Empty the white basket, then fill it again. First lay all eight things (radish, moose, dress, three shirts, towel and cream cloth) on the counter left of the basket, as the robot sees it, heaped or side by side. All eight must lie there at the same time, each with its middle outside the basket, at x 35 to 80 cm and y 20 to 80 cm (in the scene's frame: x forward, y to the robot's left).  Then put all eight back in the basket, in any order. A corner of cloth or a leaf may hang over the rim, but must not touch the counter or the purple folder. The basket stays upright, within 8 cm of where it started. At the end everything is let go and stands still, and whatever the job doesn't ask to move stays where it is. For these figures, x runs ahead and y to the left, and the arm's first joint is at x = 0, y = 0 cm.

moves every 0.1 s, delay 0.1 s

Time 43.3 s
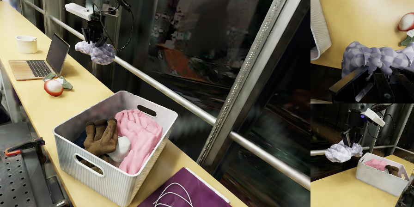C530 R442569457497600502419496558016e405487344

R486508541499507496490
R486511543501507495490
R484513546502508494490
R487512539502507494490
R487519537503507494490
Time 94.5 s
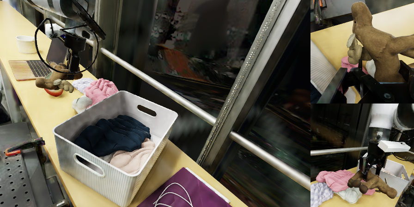C530 R430588423490599489455505589073e404472327

R495501496502500503500
R496501498502500503500
R498499499502500502500
R498497500
R498496501
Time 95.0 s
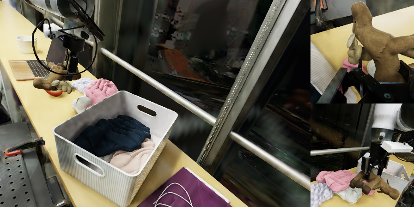C530 R429589422487599491455503589073e403471326

R498497501
hold
hold
hold
hold
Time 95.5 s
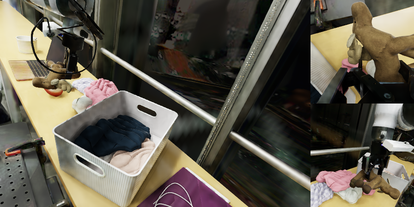C530 R428589422487599491454502589073e404471326

hold
R497512503499500503500
R493524505498500505500
R490538508497500507500
R487548512497500508500
R486553516497500509500
R490540517497500508500
R491539518498500507500
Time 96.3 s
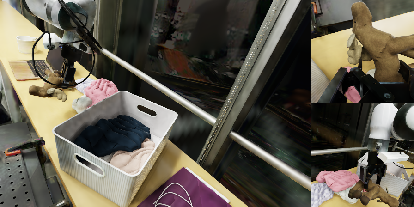C530 R423603421479597488455501589073e408476331

R490540518498500506500
R488544518498500505500
R490536515498500504500
R491539514
R493541513
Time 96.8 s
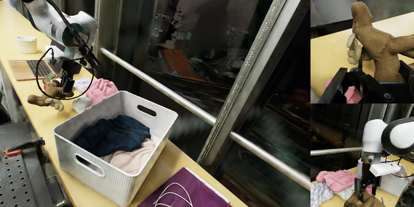C530 R419616424473595486455500589073e413485338

R496537511
R498534509
R502529508
R504527508
R505520507502499492500
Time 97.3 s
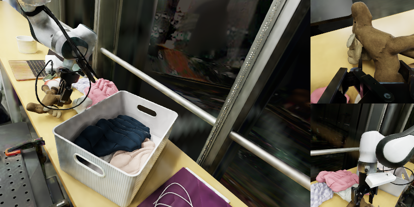C530 R417625425471595487455499590073e414489341

R505515507506499485500
R503510504508499479500
R500505499508500476500
R500500495508500475500
R501497493509500475500
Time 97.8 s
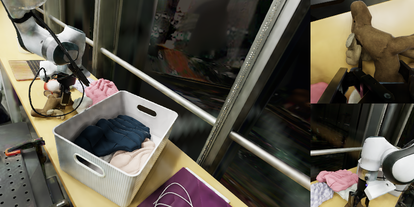C530 R418630429491600498455497589073e408487343

R503496492509501475500
R503496491509501476500
R502497492510501476500
R501497493510501477500
R500497494510500477500
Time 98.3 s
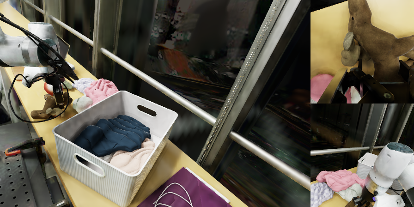C530 R419629429521597512455499589073e391482344

R499497496510500477500
R497492496507500484500
R494489498505500490500
R495486499502500495500
R499482499501499496500
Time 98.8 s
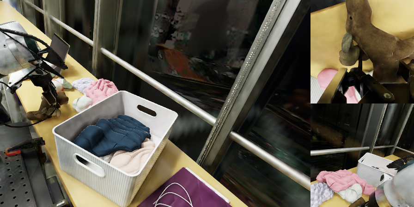C530 R416626427537591519455500589073e375480344

R499478498501499497500
R498475496501499497500
R498479496500500497500
R499485496499500497500
R501490497499500497500
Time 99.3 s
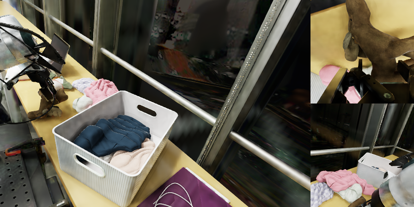C530 R415621426537591521455498589073e374478342

R502494498499499496500
R502496499499499496500
R502496499499499496500
R502496500499500497500
R502496501
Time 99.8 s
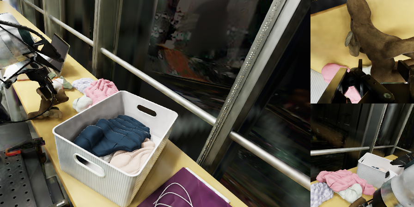C530 R415620425538590520455500589073e374477341

R502497502
R502499502
R501500502
R501501502
R500501502
